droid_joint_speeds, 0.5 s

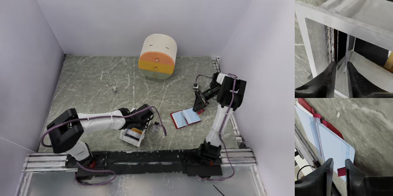R joints -18 137 94 -86 -39 -50, 291 -312 21, -25 76 -61, 18 -58 -80, 19. L joints -62 89 51 -25 -15 54, 217 42 68, 43 -28 -86, -81 30 -50, 14. Camera -175 35 938, 51 -5 -86, -3 -100 4

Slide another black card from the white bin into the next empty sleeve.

[0.00, 0.00, 0.00, 0.00, 0.00, 0.00, 0.79, 0.03, 0.04, 0.04, 0.01, 0.01, 0.03, 0.84]
